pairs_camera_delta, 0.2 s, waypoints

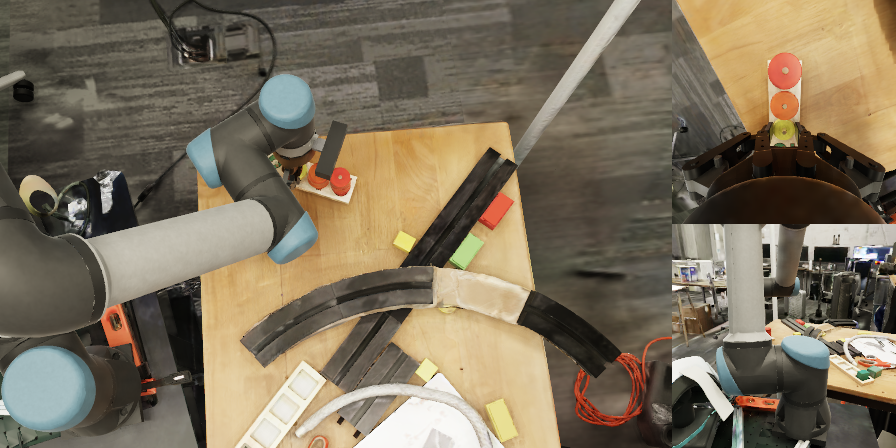R -70 -102 1206, 0 25 97, -31 92 -24, 34. Camera 1181, 0 -25 -97

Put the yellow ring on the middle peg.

position x=+1 y=+1 z=+3 rotation rx=+0.0 ry=+0.0 rz=+0.1 grip=-34
